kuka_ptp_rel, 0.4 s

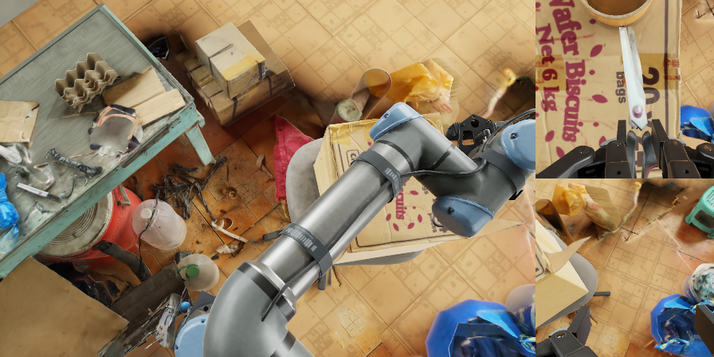R joints -72 -54 -113 -76 83 14, 375 -332 548, 48 2 -88, 3 -100 -1, 87. L joints -108 -104 -85 -80 90 -52, 524 -27 383, 0 0 -100, 56 -83 0, 23. Camera 181 225 1297, 20 10 -97, 46 -89 0

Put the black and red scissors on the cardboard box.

L: PTP_REL {A1 -0.03, A2 -0.42, A3 -4.45, A4 4.88, A5 0.00, A6 -0.02}
L: GRIP(0.2)
